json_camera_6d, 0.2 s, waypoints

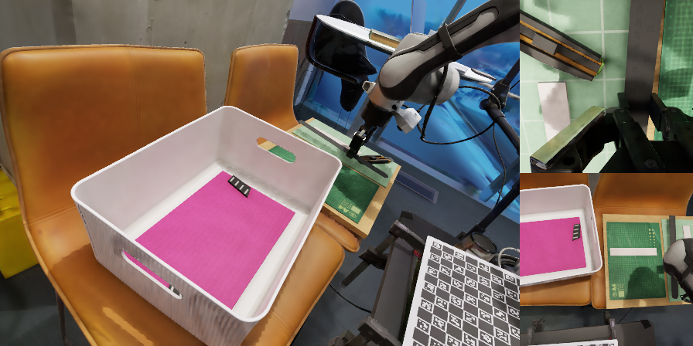R 288 -63 848, -28 75 60, -58 37 -73, 27. Camera 440, 27 -76 -60
{"arm": {"position": [0.288, -0.063, 0.848], "rotation": [0.765, 0.551, -0.334, -0.581, 0.367, -0.727], "gripper": 0.027}}

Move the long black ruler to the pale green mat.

{"arm": {"position": [0.295, -0.056, 0.855], "rotation": [0.784, 0.529, -0.324, -0.555, 0.365, -0.748], "gripper": 0.000}}
